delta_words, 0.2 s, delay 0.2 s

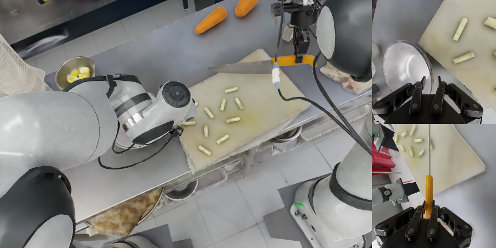R 274 735 536, 2 88 -48, 10 48 87, 21. L -211 819 338, -33 93 14, 85 36 -37, 40. Camera 886, -13 91 39, 99 14 0

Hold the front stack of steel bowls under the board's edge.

R right 0 close 21 L right 1 up 2 tipaway 0 close 40
